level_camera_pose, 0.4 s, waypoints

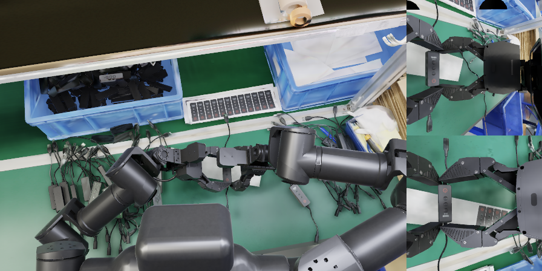R 97 1104 252, -31 95 -1, -3 0 100, 76. L 78 1078 251, 79 61 4, 4 2 -100, 78. Camera 1151, 0 95 32, 100 0 0
R524776313469595499497500600076 L519770313579561504504502400078

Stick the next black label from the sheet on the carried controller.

R528776313469595498494500600069 L511758312579561504504502400077
